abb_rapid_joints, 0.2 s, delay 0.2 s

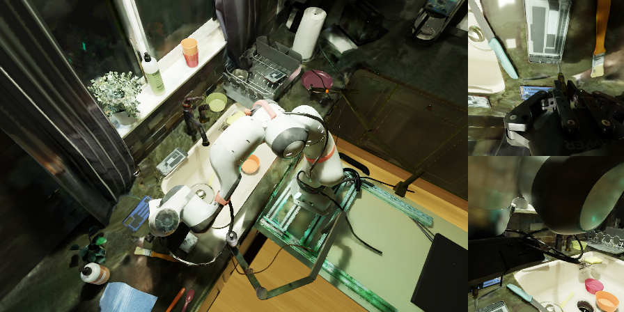R joints 44 29 20 -102 -45 136 83, 596 -383 95, 5 -40 -92, 99 14 -1, 19. Camera 652 64 1182, -41 -32 -85, -62 79 0
MoveAbsJ [43.6,29.3,20.5,-102.2,-44.9,136.2,82.9], vmax, fine, tool0;
g_MoveTo 18.9;

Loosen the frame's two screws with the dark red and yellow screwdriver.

MoveAbsJ [43.6,29.4,20.3,-102.0,-44.8,136.1,82.8], vmax, fine, tool0;
g_MoveTo 0.1;
